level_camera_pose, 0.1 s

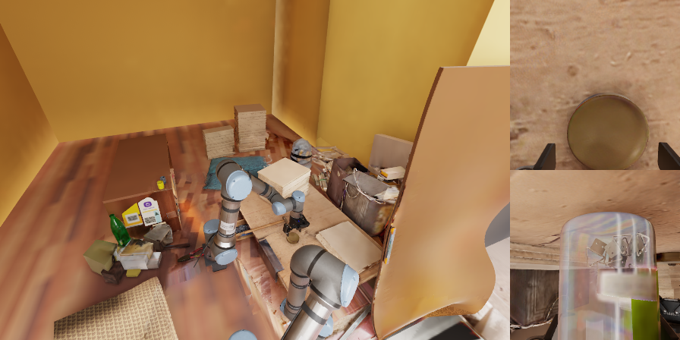R 347 1115 751, 24 25 94, -97 1 25, 77. L 245 1162 1059, 0 100 0, -92 0 -40, 88. Camera 1210, 0 54 84, 100 0 0
R587779438524525594403501525077 L561790515500600500408500460088

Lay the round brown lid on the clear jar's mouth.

R587782438524525594403500525036 L561791515500600500408500460088
